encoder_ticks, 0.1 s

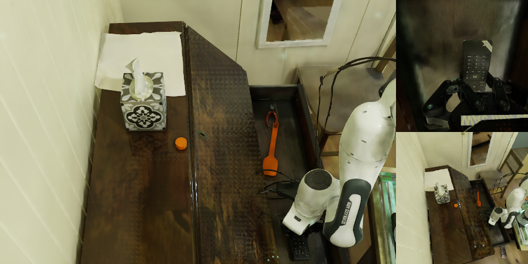R joints -1 26 3 -158 9 184 -109, 347 1 47, -1 0 -100, -98 -21 1, 53. Camera 579 642 1374, 10 -61 -79, -99 -15 0
2039,2341,2078,247,2154,4144,807,53

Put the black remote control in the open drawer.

2023,2373,2083,257,2150,4177,802,14
